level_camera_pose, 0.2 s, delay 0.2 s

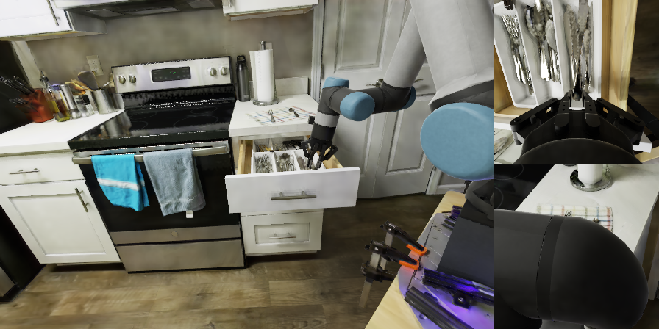R 216 413 789, -19 98 1, 98 19 -10, 21. Camera 333, -4 45 89, 100 8 0
R554603447481598501598519490021

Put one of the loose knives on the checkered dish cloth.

R554598447483599502598517492000
